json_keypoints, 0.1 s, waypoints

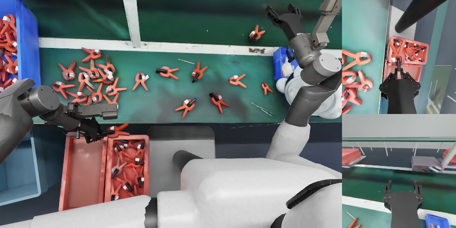R 570 -232 226, 95 14 -27, 14 -99 0, 72. L 158 383 56, -28 -32 -90, -93 -13 34, 10. Camera 150 195 718, 13 -10 -99, -2 -99 10
{"right": {"points": [455.8, -248.4, 258.0, 563.8, -186.3, 226.0, 576.8, -277.8, 226.0]}, "left": {"points": [192.1, 421.8, 164.1, 144.2, 381.2, 60.8, 172.5, 385.3, 50.5]}}

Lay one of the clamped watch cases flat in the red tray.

{"left": {"points": [166.2, 451.1, 154.1, 122.8, 406.7, 50.9, 141.6, 408.5, 44.2]}}
